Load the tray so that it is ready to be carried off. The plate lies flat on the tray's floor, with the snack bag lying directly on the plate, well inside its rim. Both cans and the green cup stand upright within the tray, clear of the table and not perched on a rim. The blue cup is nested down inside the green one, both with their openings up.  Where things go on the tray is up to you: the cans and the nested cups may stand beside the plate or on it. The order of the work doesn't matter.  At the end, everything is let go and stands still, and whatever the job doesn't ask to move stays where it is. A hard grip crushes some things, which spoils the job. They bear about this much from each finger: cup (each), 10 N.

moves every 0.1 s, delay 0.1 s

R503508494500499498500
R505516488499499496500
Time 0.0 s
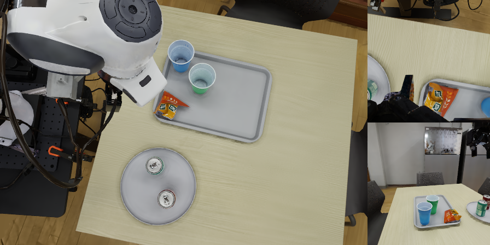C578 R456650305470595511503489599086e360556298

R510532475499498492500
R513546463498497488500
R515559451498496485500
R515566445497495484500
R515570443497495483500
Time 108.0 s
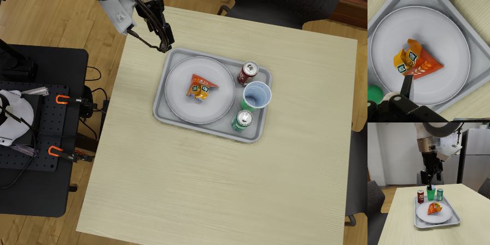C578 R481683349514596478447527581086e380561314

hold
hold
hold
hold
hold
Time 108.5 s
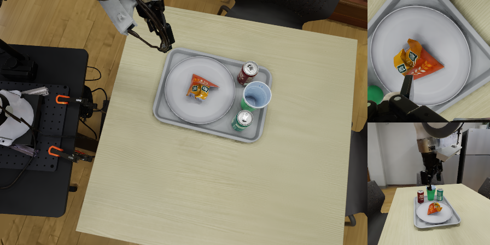C578 R481683349514596477447527581086e380561314

hold
hold
hold
hold
hold
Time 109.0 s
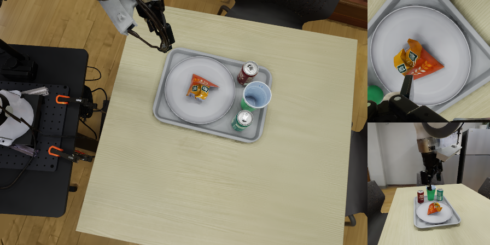C578 R481683349514596477447527581086e380561314

hold
hold
hold
hold
hold
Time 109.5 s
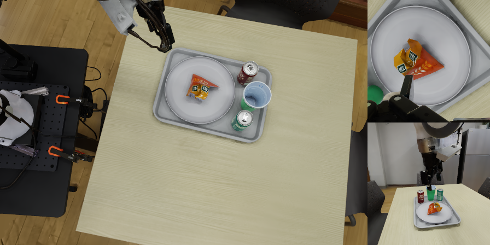C578 R481683349514596477447527581086e380561314

done
